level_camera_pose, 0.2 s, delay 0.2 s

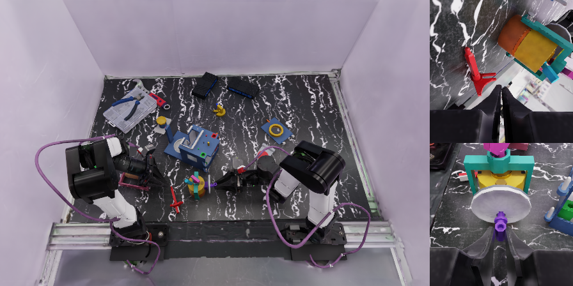R -3 899 344, -99 11 -3, -3 1 100, 12. L -192 897 350, 81 59 -3, 57 -77 30, 0. Camera 962, -1 87 50, 100 1 0
R499725336401511497497501600012 L452724337581559497557423530000

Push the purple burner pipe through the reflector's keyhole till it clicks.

R499725336401511497497501600000 L463724337586550502548416527000
